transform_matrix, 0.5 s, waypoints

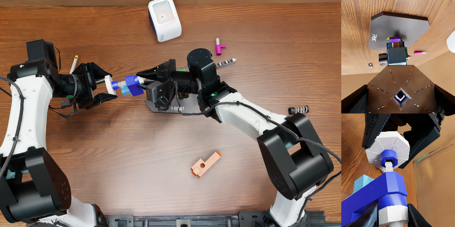R 388 115 172, 23 94 -24, 61 6 79, 27. L 369 202 170, 25 -71 -66, 96 24 11, 57. Camera 49 44 896, 31 -1 -95, -2 -100 0
right matrix: -0.761 0.607 0.228 0.388 0.328 0.057 0.943 0.115 0.559 0.793 -0.242 0.172; gripper: 0.027
left matrix: -0.083 0.965 0.249 0.369 0.662 0.240 -0.710 0.202 -0.745 0.106 -0.659 0.170; gripper: 0.057

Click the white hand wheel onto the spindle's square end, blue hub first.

right matrix: -0.766 0.618 0.179 0.376 0.284 0.075 0.956 0.122 0.577 0.783 -0.233 0.173; gripper: 0.000
left matrix: -0.100 0.963 0.249 0.369 0.665 0.251 -0.704 0.196 -0.740 0.096 -0.666 0.170; gripper: 0.016
